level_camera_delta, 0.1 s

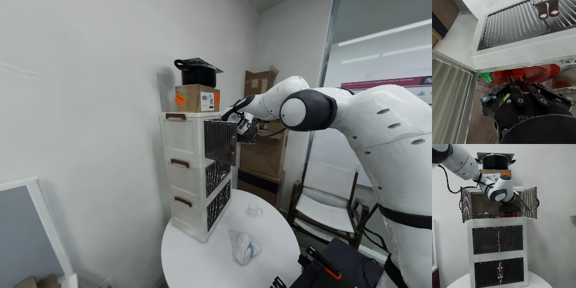R 30 235 924, -51 69 51, -71 0 -70, 15. Camera 831, 0 26 96, 100 2 0

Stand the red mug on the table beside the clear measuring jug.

R504459492500500500486
